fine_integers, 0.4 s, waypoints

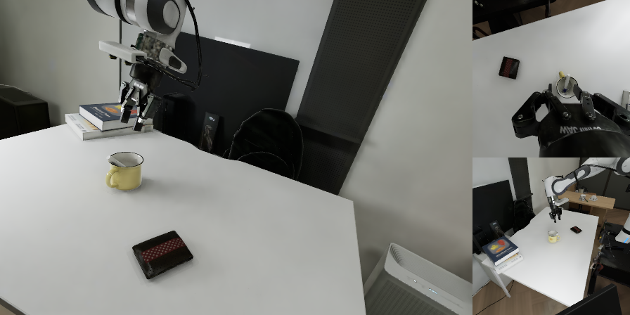R 588 162 216, -29 9 -95, 28 96 0, 58. Camera 89 -287 478, 87 26 -43, 37 -91 20
58764,16239,21637,-3955,-28040,-646,5797

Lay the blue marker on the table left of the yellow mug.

62137,19866,16694,-4329,-27556,-693,5849
